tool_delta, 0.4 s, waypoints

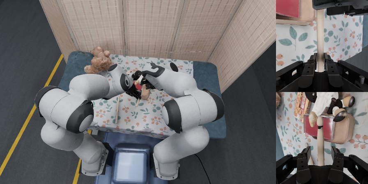R 65 1018 612, -48 87 13, 82 50 -28, 45. L 15 1019 518, 47 87 -15, 83 -50 -26, 14. Camera 1196, 1 88 48, 100 -1 0

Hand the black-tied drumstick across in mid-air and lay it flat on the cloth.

R505500506501502498460 L499500500500500500486
